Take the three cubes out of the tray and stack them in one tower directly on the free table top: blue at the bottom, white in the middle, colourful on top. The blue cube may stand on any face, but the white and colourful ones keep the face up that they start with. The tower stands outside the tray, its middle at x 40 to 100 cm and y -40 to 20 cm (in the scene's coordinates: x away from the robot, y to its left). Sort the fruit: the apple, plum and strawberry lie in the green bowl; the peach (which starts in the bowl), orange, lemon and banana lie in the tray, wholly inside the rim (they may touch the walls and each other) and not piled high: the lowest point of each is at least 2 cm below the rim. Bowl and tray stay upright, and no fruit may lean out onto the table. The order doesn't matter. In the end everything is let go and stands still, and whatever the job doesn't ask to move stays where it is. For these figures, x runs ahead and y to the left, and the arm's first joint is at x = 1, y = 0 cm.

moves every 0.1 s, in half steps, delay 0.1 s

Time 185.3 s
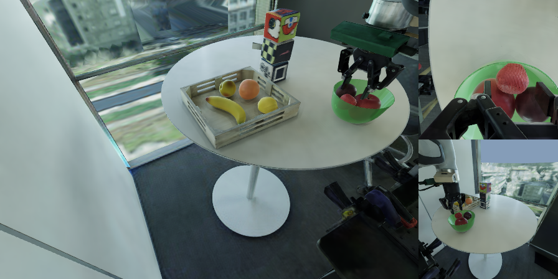C547 R595588375501600498452502588055e636457286

R503384494
R503404494
R503442494
R503470494
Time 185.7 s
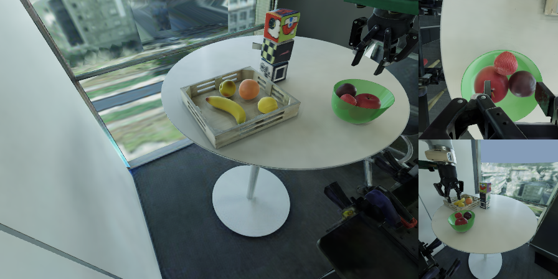C547 R595572375501600499452501588055e642456277

R502490495
R501498497
hold
hold
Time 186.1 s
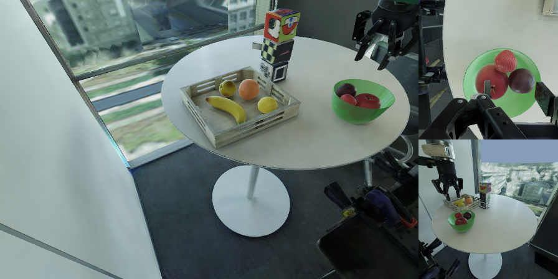C547 R595569374501600500452501588055e643456275

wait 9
R501502497
hold
hold
hold
hold
